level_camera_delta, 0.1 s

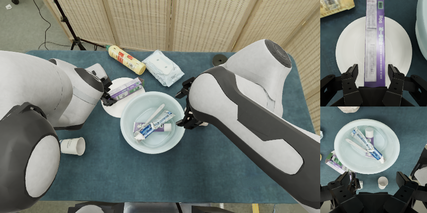R 64 589 230, -47 88 0, -1 -1 -100, 85. L -209 792 376, 32 93 20, 54 0 -84, 56. Camera 860, 1 93 38, 100 -1 0

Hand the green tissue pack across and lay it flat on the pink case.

R500500500 L497489496500500500508
